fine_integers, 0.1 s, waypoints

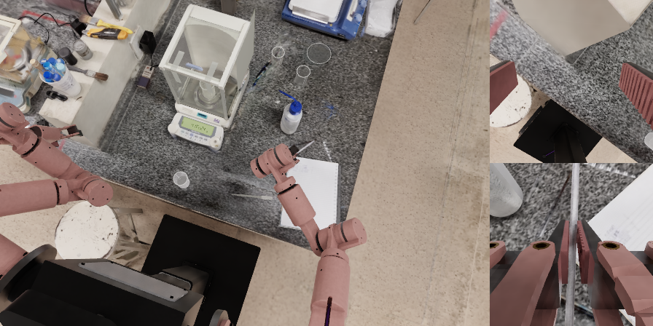R 558 -267 89, 49 -28 -83, -54 -84 -4, 7. L 334 454 200, 32 3 -95, 62 -76 18, 81. Camera 169 -216 1220, 26 9 -96, 32 -95 0
55828,-26719,8940,27602,-8376,8712,676,33389,45394,19959,28355,10510,4794,8109

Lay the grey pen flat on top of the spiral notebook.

50911,-32621,6596,27396,-8628,8637,0,33422,45412,19995,28349,10514,4811,8109
